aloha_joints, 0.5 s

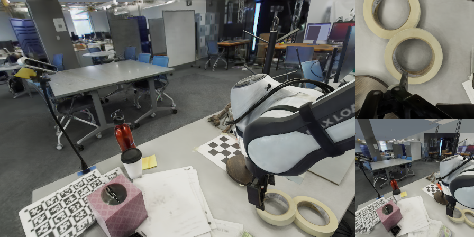R joints 43 36 -34 -111 16 128 -8, 554 83 102, -20 -16 -97, -17 98 -13, 87. Camera 441 472 539, 70 -55 -46, -64 -77 -6
[0.747, 0.637, -0.592, -1.931, 0.283, 2.225, -0.140, 1.00]

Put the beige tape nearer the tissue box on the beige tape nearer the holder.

[0.744, 0.668, -0.565, -1.974, 0.304, 2.292, -0.232, 0.62]
